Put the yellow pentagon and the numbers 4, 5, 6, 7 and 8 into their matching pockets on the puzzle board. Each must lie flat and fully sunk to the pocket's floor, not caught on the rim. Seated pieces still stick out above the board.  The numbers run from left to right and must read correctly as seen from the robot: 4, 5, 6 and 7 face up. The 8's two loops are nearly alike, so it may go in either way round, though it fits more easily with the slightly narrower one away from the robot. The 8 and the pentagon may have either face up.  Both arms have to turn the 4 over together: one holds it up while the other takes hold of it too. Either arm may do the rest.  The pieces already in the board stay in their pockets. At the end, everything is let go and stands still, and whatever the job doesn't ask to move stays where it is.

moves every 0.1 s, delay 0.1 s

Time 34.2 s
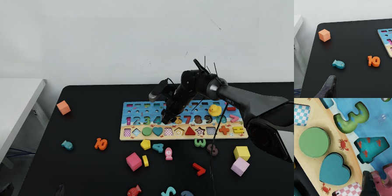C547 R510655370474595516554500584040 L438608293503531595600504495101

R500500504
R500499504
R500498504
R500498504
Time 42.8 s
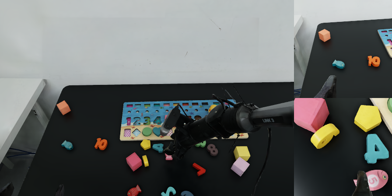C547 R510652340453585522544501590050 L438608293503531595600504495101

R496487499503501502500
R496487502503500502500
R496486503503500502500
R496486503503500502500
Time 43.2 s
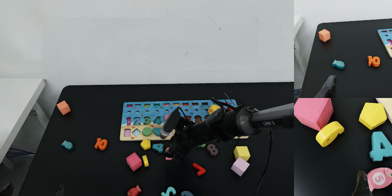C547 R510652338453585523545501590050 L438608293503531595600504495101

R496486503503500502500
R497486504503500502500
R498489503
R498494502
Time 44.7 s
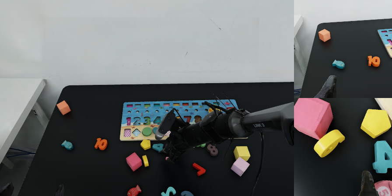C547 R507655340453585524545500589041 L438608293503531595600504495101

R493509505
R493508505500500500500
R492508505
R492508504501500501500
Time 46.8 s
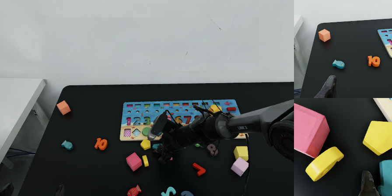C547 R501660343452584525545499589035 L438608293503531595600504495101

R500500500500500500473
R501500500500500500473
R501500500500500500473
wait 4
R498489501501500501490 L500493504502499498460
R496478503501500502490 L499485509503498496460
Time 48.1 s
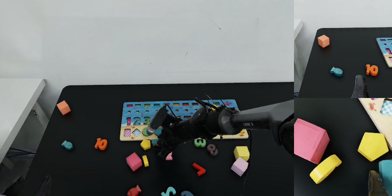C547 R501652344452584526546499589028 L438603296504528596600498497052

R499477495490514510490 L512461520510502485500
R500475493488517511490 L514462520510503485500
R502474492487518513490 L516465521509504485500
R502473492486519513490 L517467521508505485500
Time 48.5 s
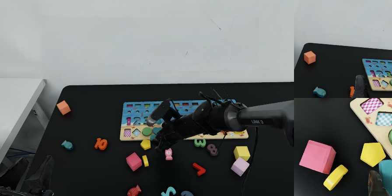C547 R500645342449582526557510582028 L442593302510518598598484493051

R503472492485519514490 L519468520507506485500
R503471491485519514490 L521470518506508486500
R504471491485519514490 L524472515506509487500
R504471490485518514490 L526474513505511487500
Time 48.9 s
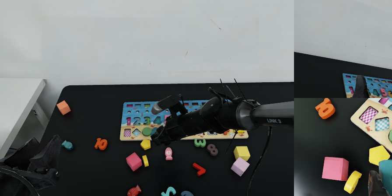C547 R501637340443578525569529566028 L448585308518511598594469486051

R505471489484518515490 L527476512505512487500
R505470489484518515490 L528477511504512487500
R505470488484517515490 L528479510503513488500
R505469488484517515490 L527480509502512488500
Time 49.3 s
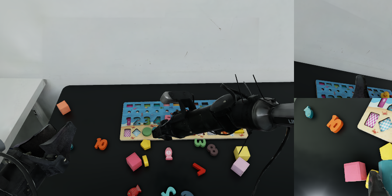C547 R502628337437574525575548546028 L457580311530504595587457474051

R505469486484516515490 L528482508501512488500
R505469486484516515490 L528484506501512489500
R506469486483515515490 L528485505501512489500
R506469486483515515490 L529485504500513489500
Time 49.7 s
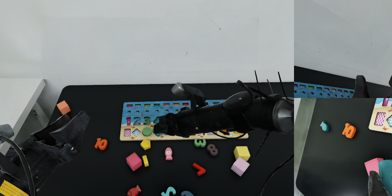C547 R503619333432568526573564523028 L465576314541500591577447465051

R506468485482515515490 L529486503499513489500
R506468484482514515490 L529487501499513489500
R506468484482514516490 L529489500498513489500
R506469483482513516490 L529490499498513489500
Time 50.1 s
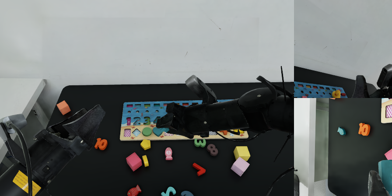C547 R505609329426562526565576499028 L474574315553497585565438457051

R506469483482513516490 L528490499497513490500
R506468484481512516490 L528491498497513490500
R506468484481512515490 L527492497497514491500
R507468483481511515490 L527493496496514491500
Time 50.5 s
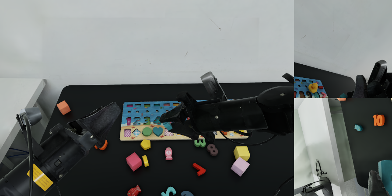C547 R506600324421555526550583476028 L482572314563495578552429453051

R507469482481510515490 L526493495496514491500
R507470482481510515490 L526493494495513491500
R507470482481509515490 L525494493495513491500
R507470483480509515490 L525495493495513491500
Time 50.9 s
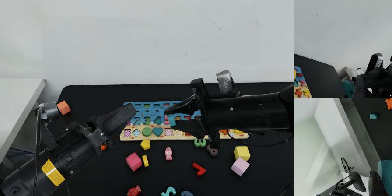C547 R508589319416547527532583454028 L490573313572494569539421452051

R507469483480508515490 L524496493494513492500
R506471483480507515490 L523497493494513492500
R505480487486504510490 L516496494496510495500
R504483489487504509490 L516496496497508496500
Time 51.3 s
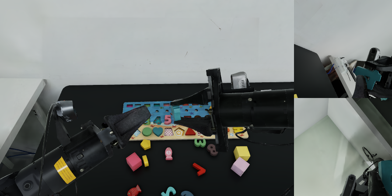C547 R509579315412539527514575436028 L497573311580492560526415454051

R504484490487504509490 L517496498497507496500
R504483490487504509490 L517497499497507496500
R504488492490502507490 L512497500498505497500
R502493495494501504490 L511495500499504497500
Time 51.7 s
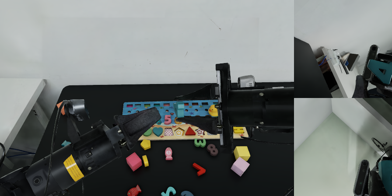C547 R510574312410535526504567426028 L501574310583492555520412457051

R502496497498500502490 L512494500500504498500
R501497498 L512493500500504498500
R501497498 L511492500500503497500
R501497498 L511493500500503497500
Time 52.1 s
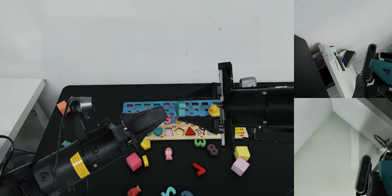C547 R510573312410534526502565424028 L504573310585492552518411458051

R501498498 L512494501500503497500
R501499498 L508494502500502497500
L505493501
L503494501
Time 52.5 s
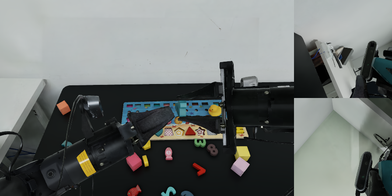C547 R510573311409533526502565424028 L507573310586492550515410458051

L502494501
L502494502
L502494502
L502495501
L501497500
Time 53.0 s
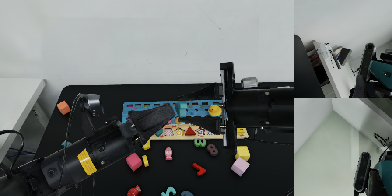C547 R511573311409533526502565424028 L507572310586490549514410458051

hold
hold
hold
L504501502
L508502503500500501500
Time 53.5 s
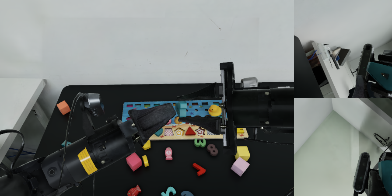C547 R511573311409533526502564424028 L508571310586490549513410458051

L509502503
L508501504
L507501504
L506502505
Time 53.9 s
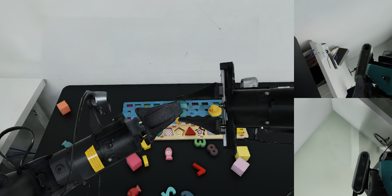C547 R511573311409533526502564424028 L511571310587489548512410457051

L505503505
L504503504
L503502503
L502502503
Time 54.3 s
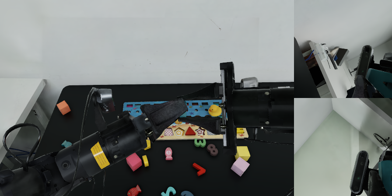C547 R511573311409533526502564424028 L513570311587489548512410457051

L501503502
L500504502
L499504502
L499504502
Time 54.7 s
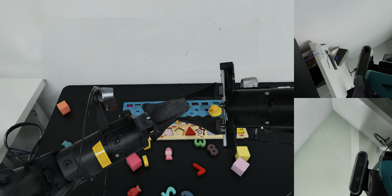C547 R511573311409533526502565424028 L513570311587489548512410457051

L499504502
L499503502
L500502501
hold
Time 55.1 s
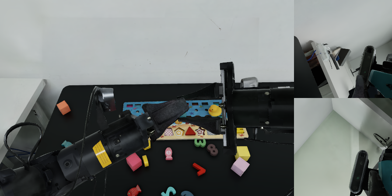C547 R511573311409533526502565424028 L513571312587490549514410458051

hold
hold
hold
L500500500501500499460
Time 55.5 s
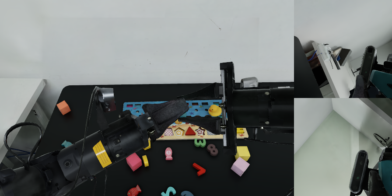C547 R511573311409533526502565424028 L513571312587491549514411458051

L500500500501500499460
L500500500500500499463
L500499499500500499464
L500499499500500499464
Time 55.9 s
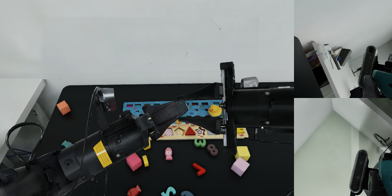C547 R511573311409533526502565424028 L513571312587490549514411457037

L500499499500500499464
hold
hold
hold
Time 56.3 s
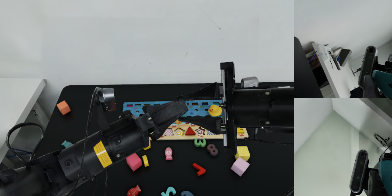C547 R511573311409533526502565424028 L513571312586490549514411457037

hold
R499500500499500500514
R499500500499500500512
R500500500499500500510
hold
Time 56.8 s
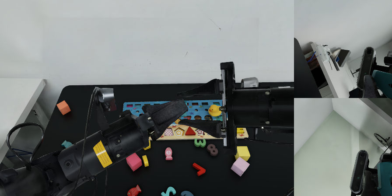C547 R511573311409533526501564423039 L513571312586489549513411457037

hold
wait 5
R505495496501499500500
R511490491501498501500
R520486490502500502500 L496500497
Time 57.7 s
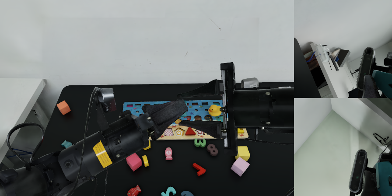C547 R511572311409533525502564423039 L513571312586489549513411457037

R526486492 L492499494
R525491498505505497500 L487500493
R521496502509508492500 L485500493
R519498503513511488500 L485504498504496505490
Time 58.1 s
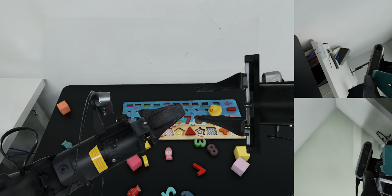C547 R518567309409532527501567426039 L511572310587490549514410458037

R519498506516513487500 L487505501507493509490
R518498506518512487500 L489509506510490515490
R518499506519512487500 L489514510511488518490
R518500506519511487500 L489517513510488520490
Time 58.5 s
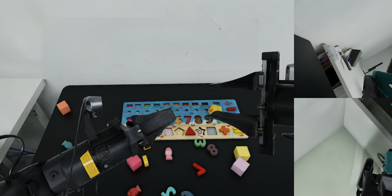C547 R524566310418537543504579439039 L507575310584496554526415454037

R518500507520511488500 L490518514510489521490
R517500508521510489500 L491519516509491522490
R517499508522509489500 L493519518508491522490
R516498508523509490500 L495518521507493523490
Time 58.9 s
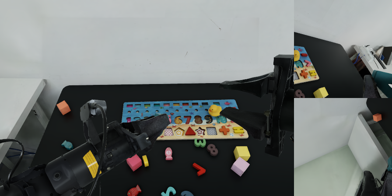C547 R528566311428537558510589456039 L504582314577511563550429451037

R515498509524508490500 L496520524506493523490
R513500508524506490500 L497524526504495524490
R512503507525504488500 L497526526503496525490
R512501508525503489500 L498527527501497525490
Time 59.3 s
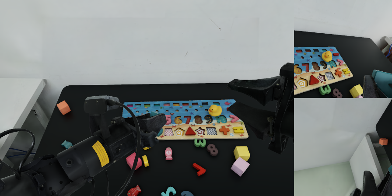C547 R533567314436530571519595477039 L502590321568526569570448451037

R513497509527504490500 L499528528500497525490
R513492510528503492500 L499530529499499525490
R512489510528503494500 L500531529498500525490
R512490510527501494500 L500524531499501523490
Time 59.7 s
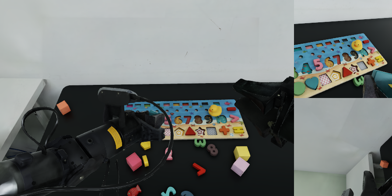C547 R537567317442517579530595502039 L501600330557544569582469452037

R512494510527500492500 L501518534501502522490
R511494510526497492500 L501519535499504521490
R509495510524494492500 L501524535497505522490
R505495505517494495500 L498520525497503516490
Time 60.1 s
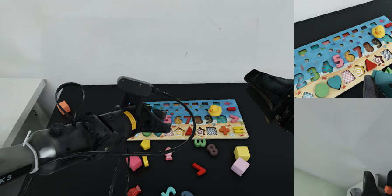C547 R542564322444498583538588527039 L503608340547558566585489449037

R507498504514491493500 L497523525496505515490
R514504507512489490500 L498525527494505515490
R512503504510489490500 L499521525495505513490
R503500499507491494500 L499523525494506512490
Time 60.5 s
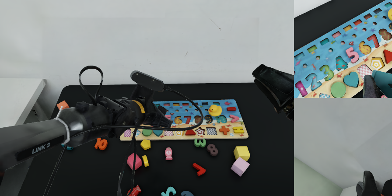C547 R547565326438492578544579542039 L503616347539570560583502444037

R498497497504495498500 L499526528493508513490
R498496498503497500500 L499523525494508511490
R499497499 L499525525493510511490
R499497499 L500527526493511510490
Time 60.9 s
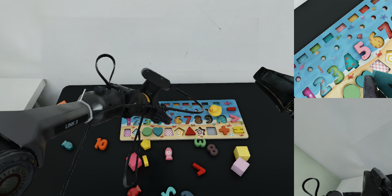C547 R548565326434493575545576547039 L503625355534579551577508436037

R499497498 L500523523494510508490
R499497499 L499527520493512507490
R499498499 L499531519491514507490
L499527517492513506490
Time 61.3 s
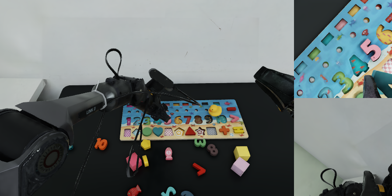C547 R547565325433491574543576549039 L503635362532585541567510426037

L498529514492514504490
L498527512492515503490
L499524511493514502490
L498520509494514501490
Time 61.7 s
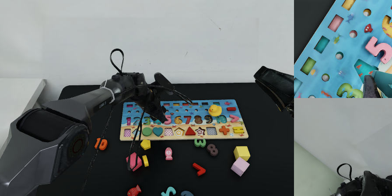C547 R547564325433491573543576549039 L503645366533590527553506415037

L498516507496513499490
L498513506497512498490
L498510505497510498490
L498506504498507499490
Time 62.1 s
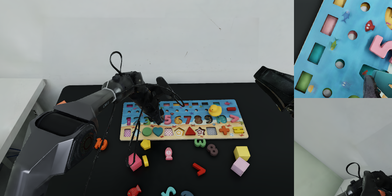C547 R547564325433491573543576549039 L503652368537591518541502409037

L498505504499506498490
L498505504500506497490
L498505505501507496490
L498505505501508496490
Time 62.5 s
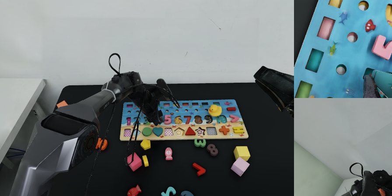C547 R547564325433491573543576549039 L503654369539591514533500406037

L498503504501506497490
L498500503501503498490
L499498502
L499497502
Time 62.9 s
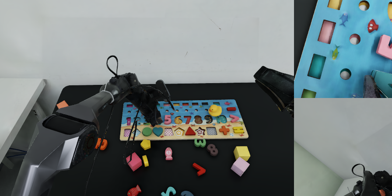C547 R547564325433491573543576549039 L503656370542590514528502404037

L499497501
L499497501
L499498501
L499498501
hold
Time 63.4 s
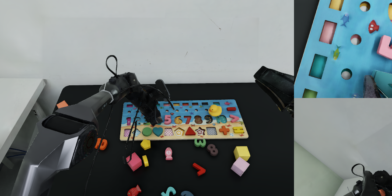C547 R547564325433491573543576549039 L503656370543589514528501404037

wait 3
L499501499499500500490
L498503497498500501490
L498505497
L499507497
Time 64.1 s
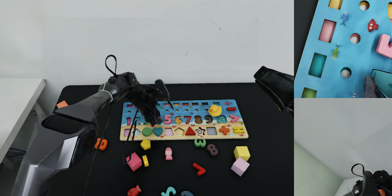C547 R547564325433491573543576549039 L503656370543589513528500404037

L498508498
L498509498498500501490
L498508497
L499506497
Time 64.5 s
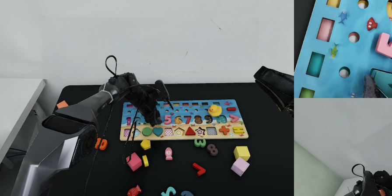C547 R547564325433491573543576549039 L503657370543590512528500404037

L499504499
L499502500
L499502500
L499502499
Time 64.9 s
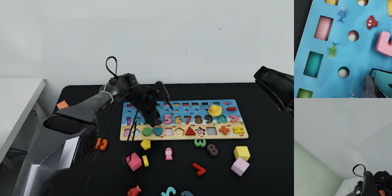C547 R547564325433491573543576549039 L503657369543590511528499404037

L499502499
L499502499
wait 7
L500500500
L500501501500499500490
hold
L501502501
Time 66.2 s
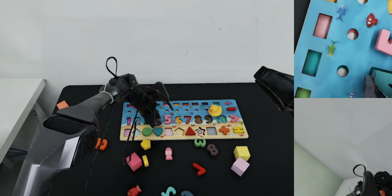C547 R547564325433491573543576549039 L502658369542590511528498404037

L501504501
L500506501
L501505501
L501505501
L501505501
L501505501
L500505501
L501505501
L501505501
L500504500
hold
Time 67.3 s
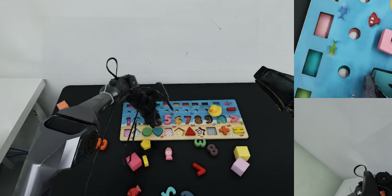C547 R547564325433491573543576549039 L502659369542590511529498404037

hold
L501501500500500500514
L501501500500500500508
L500501500500500500506
hold
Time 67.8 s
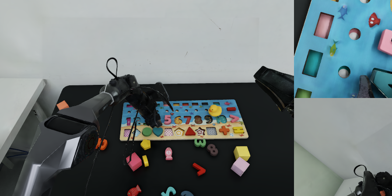C547 R547564325433491573543576549039 L502659369542590511529498404045

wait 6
L501498500
L501496500
L501491501
L501486502500501499500
L502477502
L504468503499501500500
